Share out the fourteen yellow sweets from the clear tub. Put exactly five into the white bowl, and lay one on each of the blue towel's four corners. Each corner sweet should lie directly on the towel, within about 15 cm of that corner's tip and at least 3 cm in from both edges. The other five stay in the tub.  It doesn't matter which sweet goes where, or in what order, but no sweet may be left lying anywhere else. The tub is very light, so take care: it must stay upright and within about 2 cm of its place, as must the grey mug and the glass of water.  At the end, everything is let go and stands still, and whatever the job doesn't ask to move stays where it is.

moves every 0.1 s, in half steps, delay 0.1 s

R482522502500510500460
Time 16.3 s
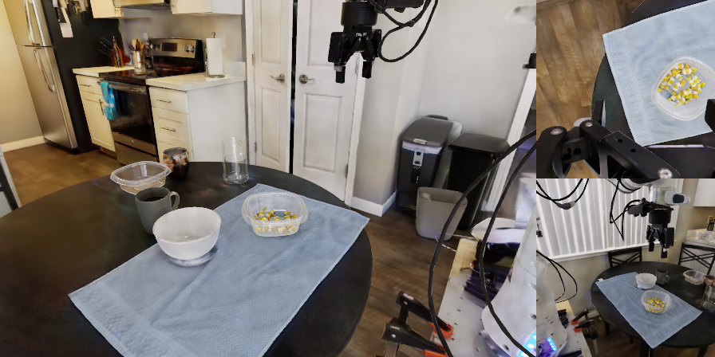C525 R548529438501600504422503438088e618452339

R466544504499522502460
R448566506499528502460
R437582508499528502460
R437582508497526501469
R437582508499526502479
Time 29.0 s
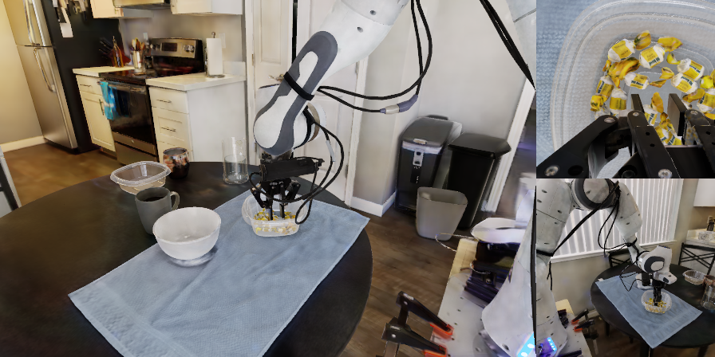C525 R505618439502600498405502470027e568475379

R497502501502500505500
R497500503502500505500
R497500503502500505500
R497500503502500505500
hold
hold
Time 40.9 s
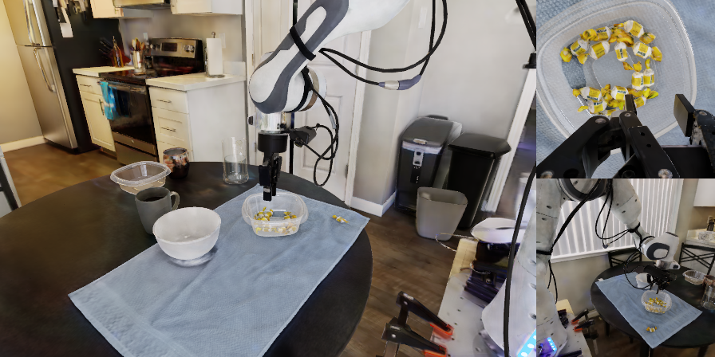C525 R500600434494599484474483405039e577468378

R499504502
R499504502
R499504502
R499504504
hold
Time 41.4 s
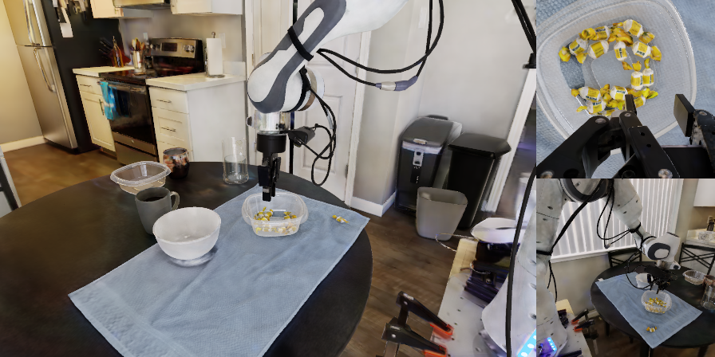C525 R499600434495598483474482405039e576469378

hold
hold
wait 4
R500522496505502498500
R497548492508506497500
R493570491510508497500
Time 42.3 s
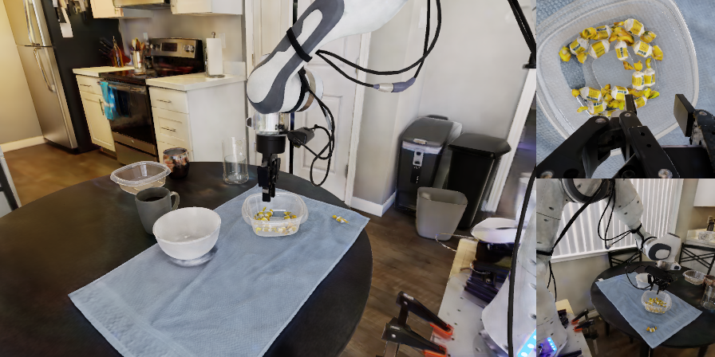C525 R499602434495598482473482405039e575470379

R490588492511508498500
R491584495511506498500
R494574500510504497500
R503554499509504499500
R507538498509502499500
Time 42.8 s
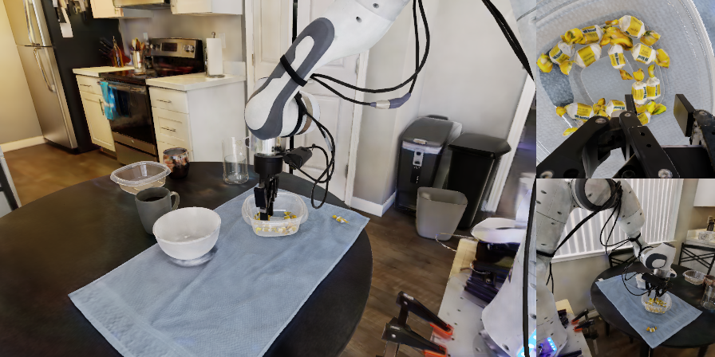C525 R498615431496599483470483406039e571475383

R508522501509502499500
R507512503509502499500
R505506504509502499500
R505504504509502499500
R503504503509502499500
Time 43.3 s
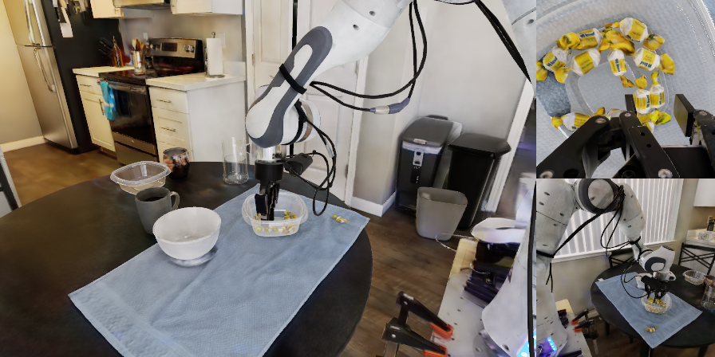C525 R498618431496599484470483406039e570476384

R504502501507500498500
hold
R504498500
R503504499
R503510499
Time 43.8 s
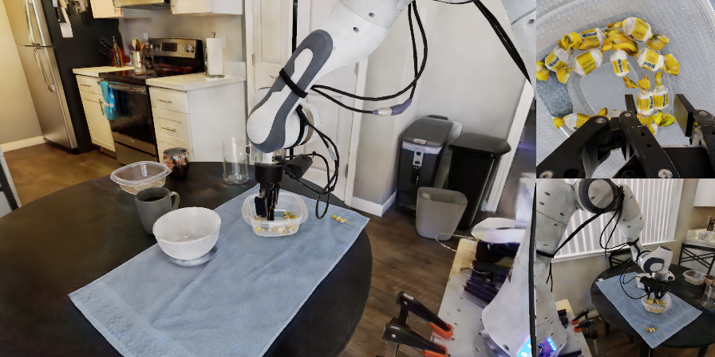C525 R498619431497599487470487406039e569476383

R501516498
R498520499
R496520499
R494520500
R496518500499500502462
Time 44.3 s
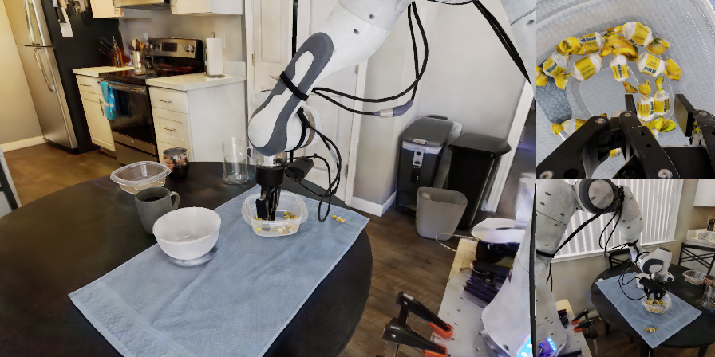C525 R499621430497599488470487406039e569477383

R495516502499500502462
R497512503500500500464
R497510501498500499475
R497508501498500499475
R497508501498500499475
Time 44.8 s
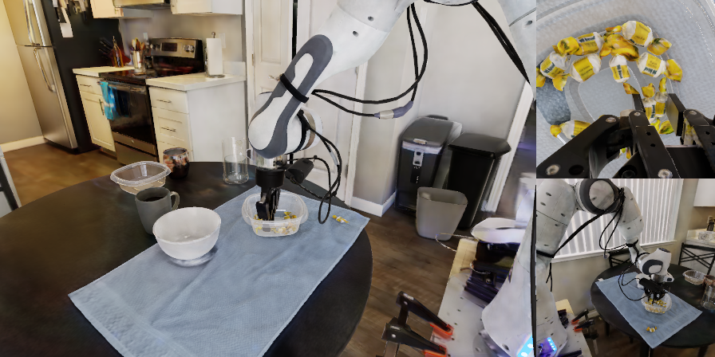C525 R499621430496599488469487406025e568477383

R499496504
R500484506
R501462509
R503440514
R506408517503500499490
R511384517506500496490
R501376509509500493490
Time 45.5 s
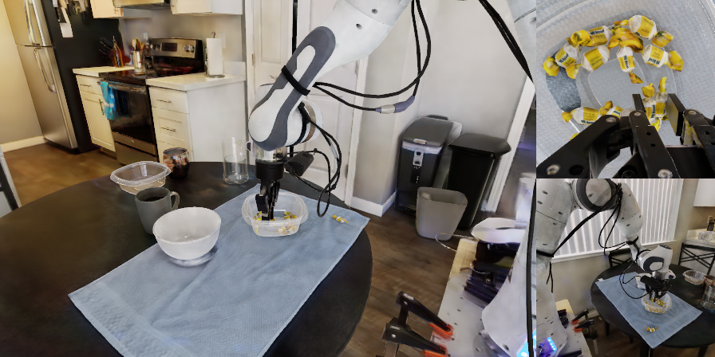C525 R498615433495599490469489405025e570474381

R491378495510500491490
R487410484507500492490
R486444480505500493490
R494470483503500493490
R499484487503500493490
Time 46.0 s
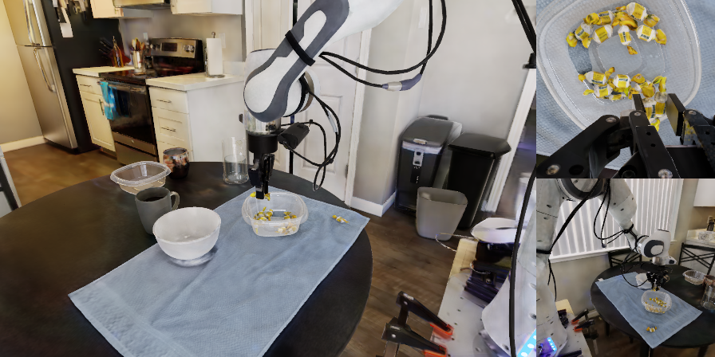C525 R495598434497600498469497405025e574467374

R498486489503500493490
R497484490502500494490
R500484494
R503484497
R505486498
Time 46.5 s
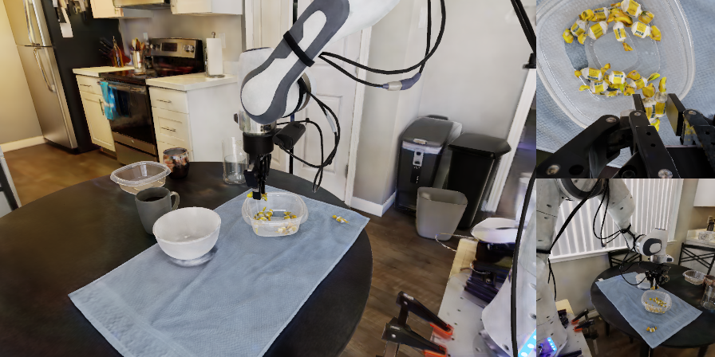C525 R493598432499600501469500405025e574467372

R507488498
R505488498
R503492497
R501494498
hold
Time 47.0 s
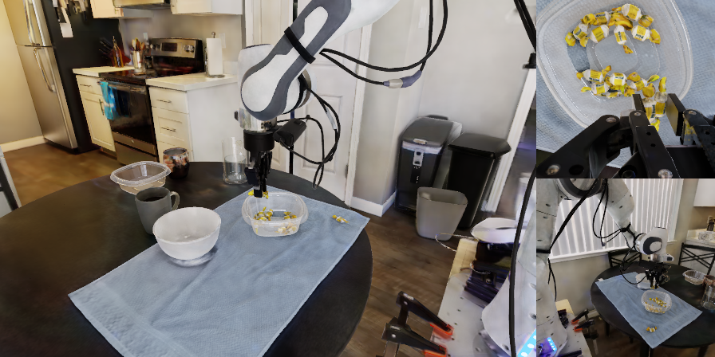C525 R494596432500600500469500405025e574467372

hold
hold
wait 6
R470504488500496500490
R444504474500494500490
R447504475498494499490
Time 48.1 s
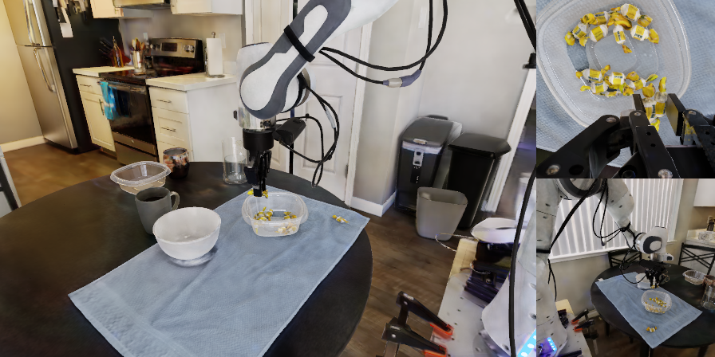C525 R493595431500600500470500405025e574467371

R434506470498494499490
R426508469
R414510467500494500490
R406510461
R404512461498494499490
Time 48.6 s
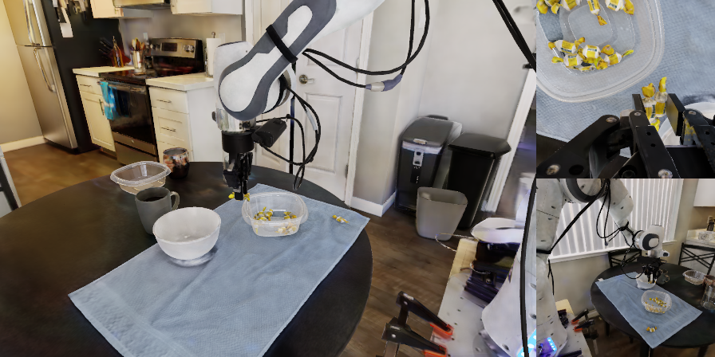C525 R481595425500600501474501404025e569469371

R403512463
R424512475498496499490
R424514475498496499490
R420516473497496501490
R412518468497496501490
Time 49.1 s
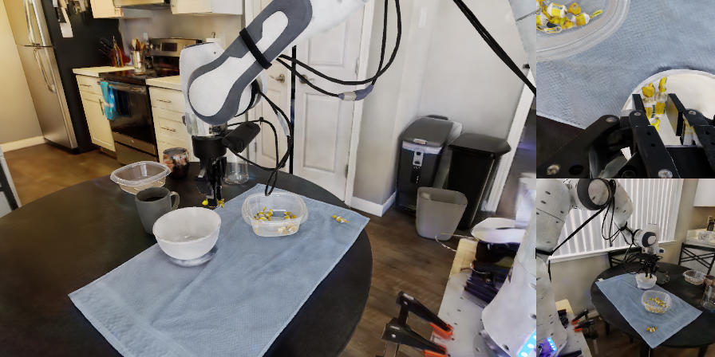C525 R466595417501600501477501403025e561475370

R425518473
R430538475498496499490
R434556477498494499490
R434570477
R447584482497494501490
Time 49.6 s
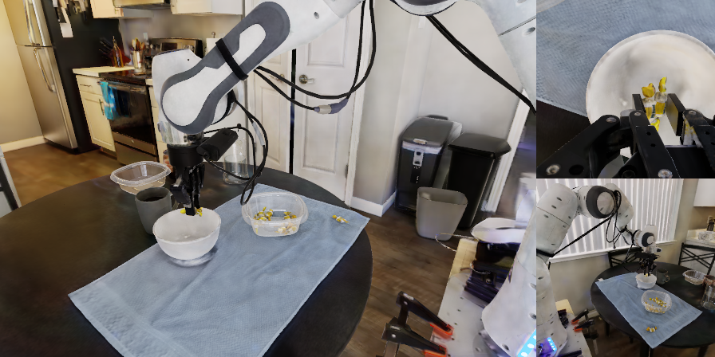C525 R454599412501600501481501402025e554482371

R461586489497494501490
R473578498
R475560503
R479548505500496506490
R480540503500496506490
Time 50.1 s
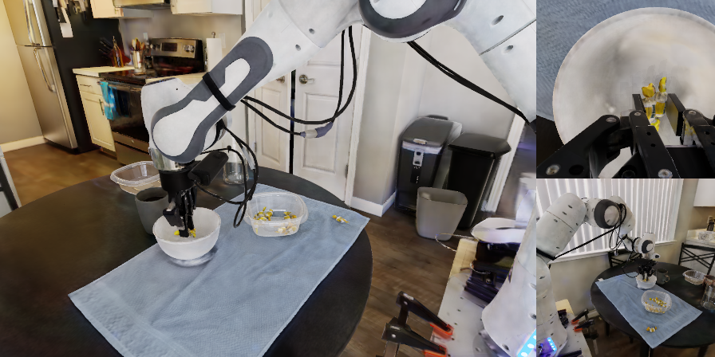C525 R450611409503600500483500401025e548490372

R482538502500498506490
R483534500500498506490
R485532501500498506490
R485532501500498506490
R485530501500498506490
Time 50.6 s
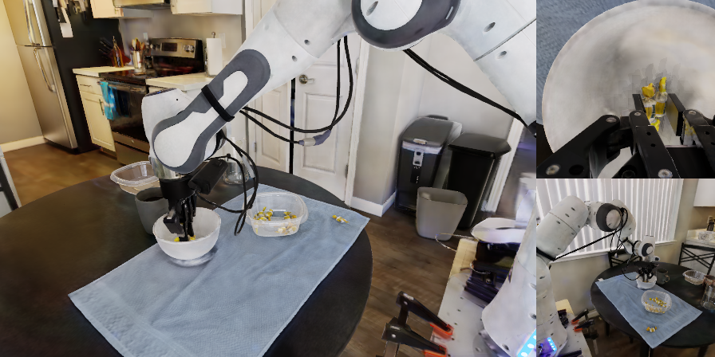C525 R450616410503600500484501401025e546493373

R487530501500498506490
R487526501500498506514
R487522501500498506514
R487516501500498506514
R487512501500498506507
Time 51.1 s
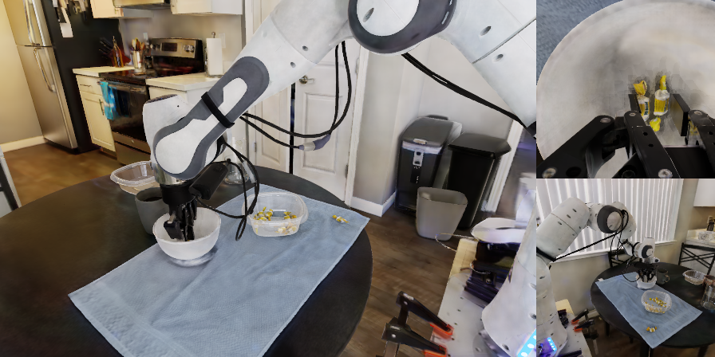C525 R449619409503600500484500401036e546495373

R487512501
R487512501
R491512501
R494508500
R496504500
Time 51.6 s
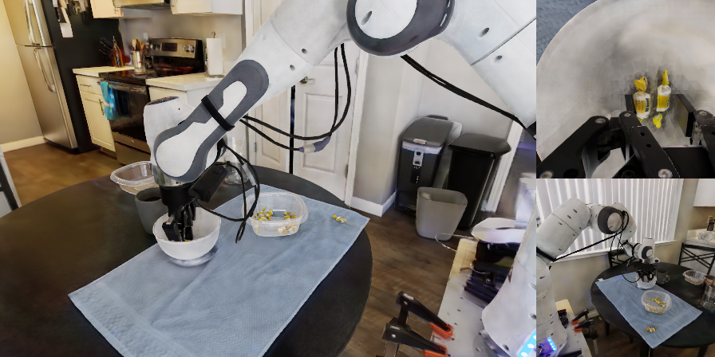C525 R448620410501600500484501401039e545496374

hold
hold
R500484500
R503470499
R504444500
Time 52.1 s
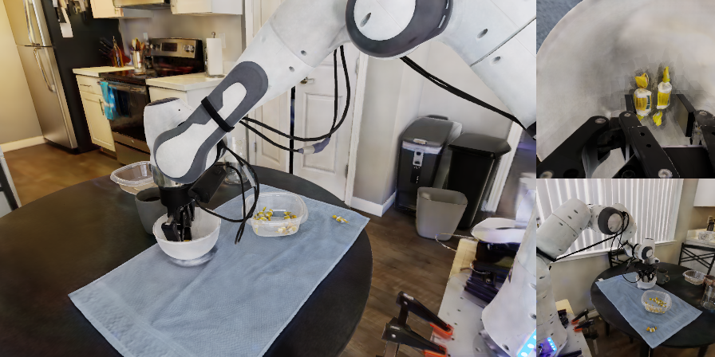C525 R447620410500600500485500401039e545496374

R508420497
R527392502500496496500
R546370503498494495500
R577388512498494493494
R602416518497494492494
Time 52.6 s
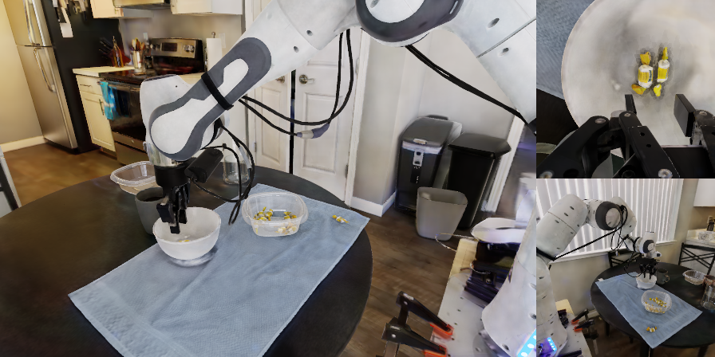C525 R445607413497600502487501401039e549490373

R616444517497496492495
R625470516496496494500
R623482513495496496500
R620488512494496498500
R617488513496496499500
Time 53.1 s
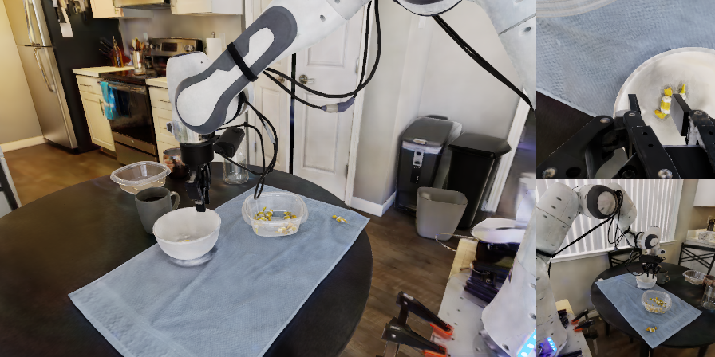C525 R461599420500600501491502400033e558480374

R615486514
R613486513497496501500
R612486515
R614486516497496501500
R611488517
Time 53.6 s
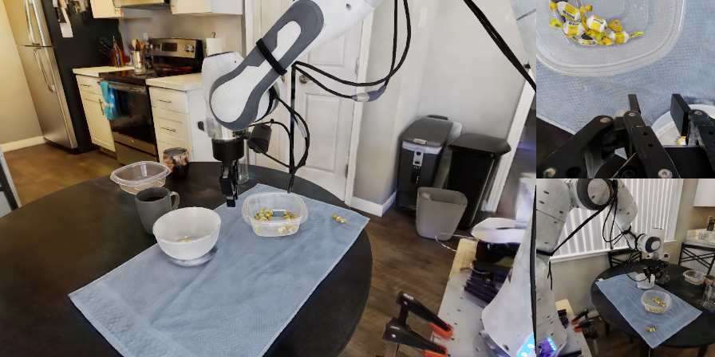C525 R478600427501600501495501400033e566473375

R603490516499496502500
R594492513
R581494508
R569494503499500502500
R556492498
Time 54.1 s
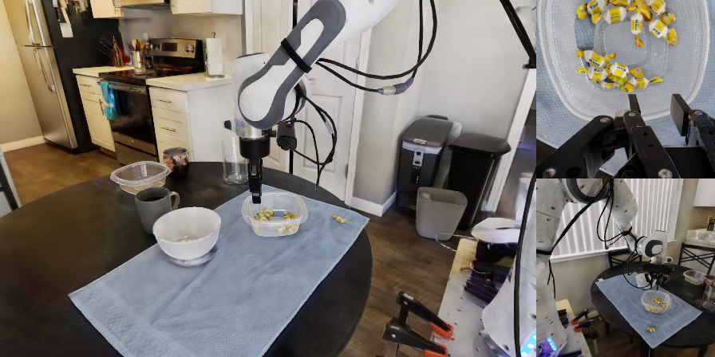C525 R493601433501600501498501400033e573469375

R548490497499500502500
R542490497
R537490497499500502500
R537492497
R537492497499500502500
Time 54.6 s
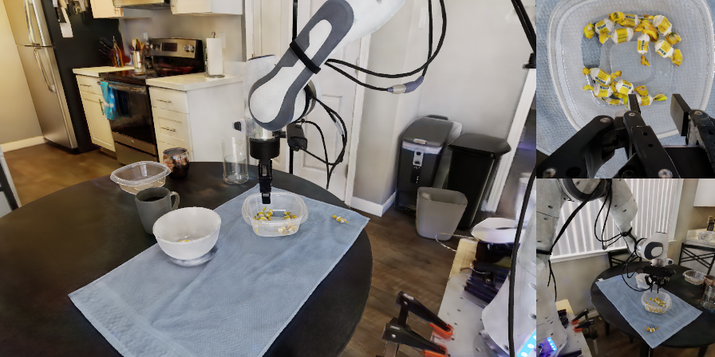C525 R498602434501600501500501400033e575468375

R537492499
R533490498
R527488496
R523486492
R519486490
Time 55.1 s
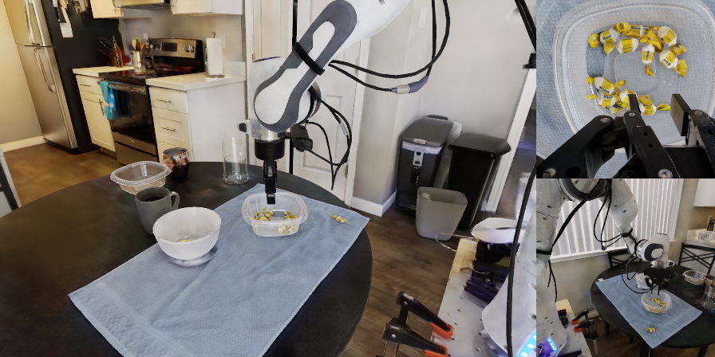C525 R501603436501600501501501400033e576468376

R519486490
R516486491
R511490494
R506494496
hold
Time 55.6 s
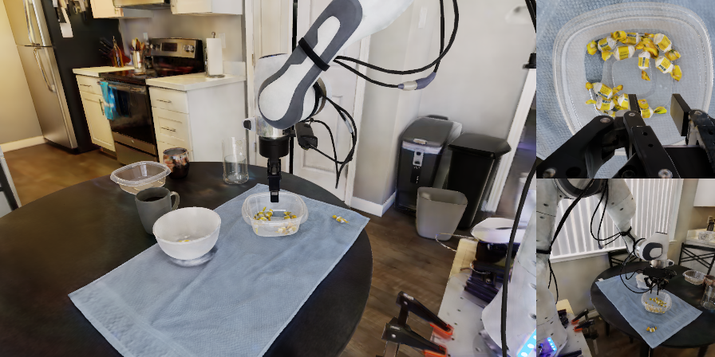C525 R503601435500600500500500400033e577466374

R496502499
R496504500
R495504502
R497504503
R497504503
